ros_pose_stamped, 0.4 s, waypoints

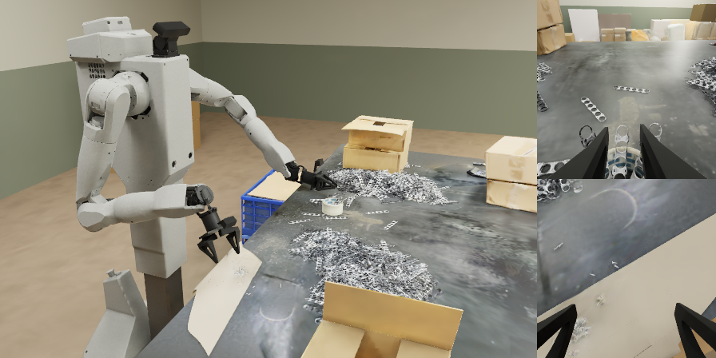R 460 -275 124, 56 -25 -79, -42 -91 -1, 89. L 625 468 128, 99 -10 -13, -10 -99 1, 28. Base. Camera 1105 -1504 893, -35 87 -34, 93 38 0
right_pose: {position: {x: 0.4601, y: -0.2755, z: 0.1243}, orientation: {x: 0.924, y: -0.203, z: 0.317, w: 0.066}}
right_gripper: {position: 0.0894}
left_pose: {position: {x: 0.6250, y: 0.4680, z: 0.1275}, orientation: {x: 0.752, y: -0.034, z: 0.657, w: 0.039}}
left_gripper: {position: 0.0284}
base: {forward: 0.0000, left: 0.0000, turn_left: 0.000}

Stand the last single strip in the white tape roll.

right_pose: {position: {x: 0.4601, y: -0.2754, z: 0.1241}, orientation: {x: 0.924, y: -0.202, z: 0.317, w: 0.065}}
left_pose: {position: {x: 0.5822, y: 0.4733, z: 0.1498}, orientation: {x: 0.843, y: -0.042, z: 0.535, w: 0.033}}
left_gripper: {position: 0.0299}
